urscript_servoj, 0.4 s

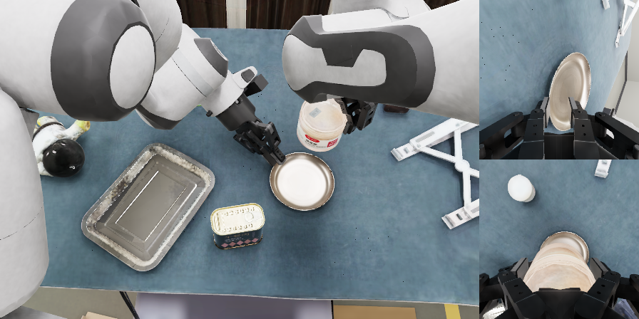R joints 20 -4 -4 -138 -1 134 15, 464 -113 193, 1 0 -100, -68 -73 0, 78. L joints -8 34 -6 -118 -54 119 12, 452 -21 37, -38 -69 -62, -29 -54 78, 24. Camera 3 -3 811, 49 6 -87, 12 -99 0
servoj([0.3439, -0.0663, -0.0650, -2.4093, -0.0099, 2.3463, 0.2586]) # right
rq_move(22) # right
servoj([-0.1335, 0.5880, -0.1091, -2.0614, -0.9508, 2.0687, 0.2156]) # left
rq_move(183) # left

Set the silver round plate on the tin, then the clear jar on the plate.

rq_move(141) # right
servoj([-0.1293, 0.6017, -0.1259, -2.0748, -0.9582, 2.1073, 0.2264]) # left
